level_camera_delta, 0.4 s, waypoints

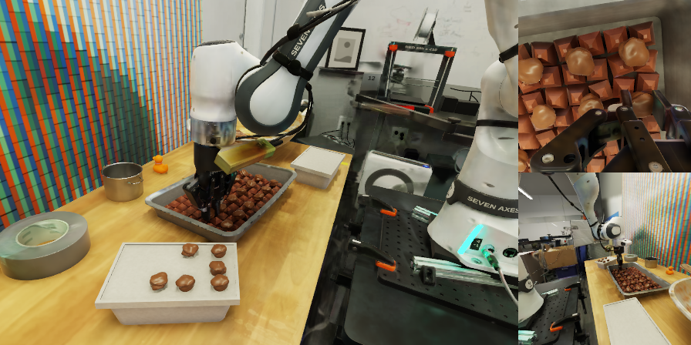R -72 369 548, 0 100 -1, -61 -1 -79, 21. Camera 414, 4 43 90, 100 -9 0

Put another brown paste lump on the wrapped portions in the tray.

R499501501501501500499
